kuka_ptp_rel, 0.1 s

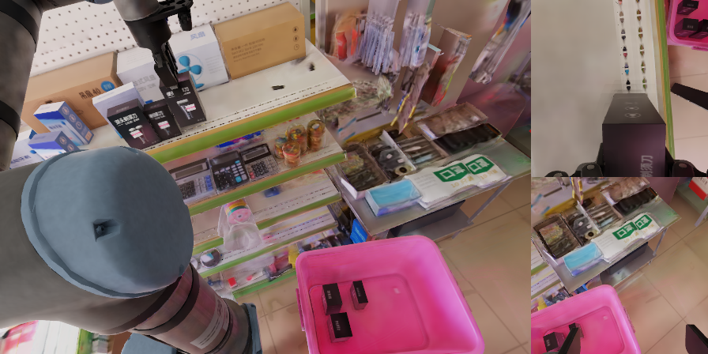R joints -72 -54 -111 -77 81 15, 378 -357 142, 49 -1 -87, 2 -100 2, 88. L joints -60 -95 -72 -103 90 88, 519 440 125, 0 0 -100, -85 -53 0, 44. Camera 71 3 468, 53 31 -79, 31 -94 -16

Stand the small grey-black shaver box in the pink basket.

R: GRIP(87.6)
L: PTP_REL {A1 -4.91, A2 2.85, A3 -1.32, A4 -1.55, A5 0.00, A6 1.15}
L: GRIP(4.7)
